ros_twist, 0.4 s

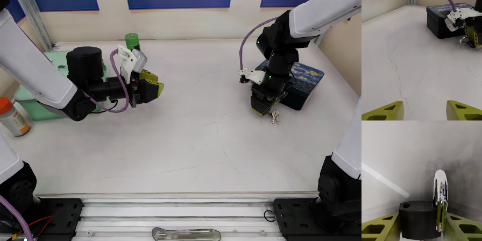R 315 -259 12, 0 1 -100, 64 -77 -1, 31. L 324 56 110, 47 -85 -23, -87 -49 1, 32. Camera -150 -21 477, 67 2 -74, 1 -100 -3

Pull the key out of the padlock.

right_twist: {linear: {x: -0.001, y: -0.001, z: 0.000}, angular: {x: 0.00, y: 0.00, z: 0.00}}
right_gripper: {position: 0.000}
left_twist: {linear: {x: 0.000, y: 0.000, z: 0.000}, angular: {x: 0.00, y: 0.00, z: 0.00}}
left_gripper: {position: 0.032}
